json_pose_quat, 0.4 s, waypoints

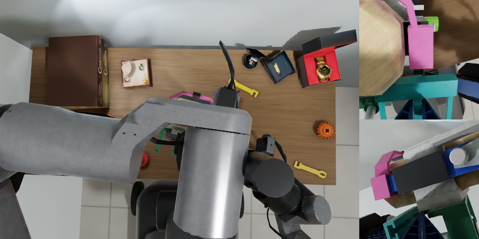R 266 -62 288, 60 76 27, -15 44 -88, 0. L 261 -38 326, 3 -6 -100, -25 -97 5, 8. Camera 292 5 858, 6 4 -100, 1 -100 -4
{"right": {"position": [0.266, -0.062, 0.288], "rotation": [0.791, -0.518, 0.308, -0.104], "gripper": 0.000}, "left": {"position": [0.261, -0.038, 0.326], "rotation": [0.029, 0.991, -0.127, 0.018], "gripper": 0.008}}

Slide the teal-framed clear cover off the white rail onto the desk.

{"right": {"position": [0.264, -0.058, 0.290], "rotation": [0.793, -0.502, 0.338, -0.070]}, "left": {"position": [0.261, -0.038, 0.327], "gripper": 0.000}}
